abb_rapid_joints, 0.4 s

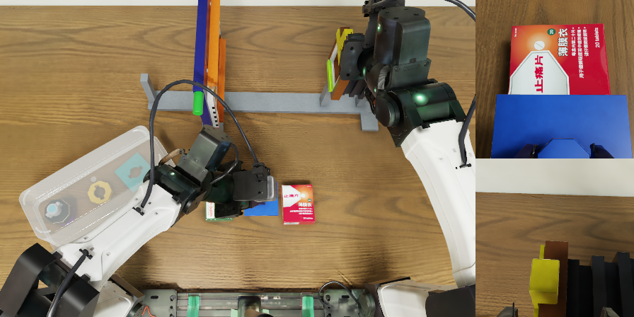R joints 11 85 81 -30 8 4, 446 -188 299, 82 1 -57, 2 -100 1, 34. L joints -35 82 44 -19 37 45, 212 -17 109, 2 -73 -69, -100 0 -3, 20. Camera 22 31 890, 33 -1 -94, 0 -100 1
T_ROB_R: MoveAbsJ [11.4,85.4,80.7,-29.7,8.3,3.7], vmax, fine, tool0;
T_ROB_R: g_MoveTo 33.7;
T_ROB_L: MoveAbsJ [-35.1,81.7,44.2,-19.2,36.5,45.4], vmax, fine, tool0;
T_ROB_L: g_MoveTo 19.7;

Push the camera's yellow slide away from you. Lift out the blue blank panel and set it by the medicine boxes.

T_ROB_L: MoveAbsJ [-35.3,85.3,42.9,-16.5,35.5,45.4], vmax, fine, tool0;
T_ROB_L: g_MoveTo 6.8;
